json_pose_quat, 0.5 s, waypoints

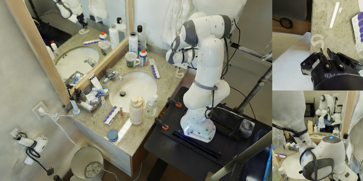R 291 -403 63, 3 -18 -98, 99 14 1, 26. Camera -1 673 1193, 32 -50 -81, -84 -54 0
{"arm": {"position": [0.291, -0.403, 0.063], "rotation": [0.072, 0.655, 0.750, -0.056], "gripper": 0.026}}

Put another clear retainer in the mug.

{"arm": {"position": [0.292, -0.412, 0.016], "rotation": [0.066, 0.673, 0.734, -0.059], "gripper": 0.027}}
